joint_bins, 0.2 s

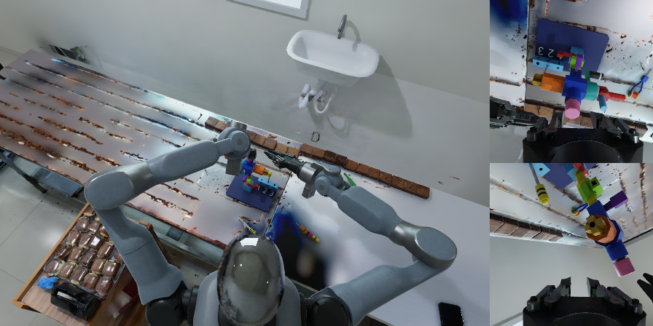R joints -133 -30 99 107 -61 9 0, 601 -51 252, 63 71 -31, -60 70 39, 23. L joints 101 63 -92 -96 -2 -31 59, 547 35 292, 48 -11 -87, 15 99 -4, 41. Camera -125 12 1229, 56 2 -83, 7 -100 2

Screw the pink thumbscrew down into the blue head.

128 128 128 128 128 128 128 59 129 132 128 128 130 129 128 104
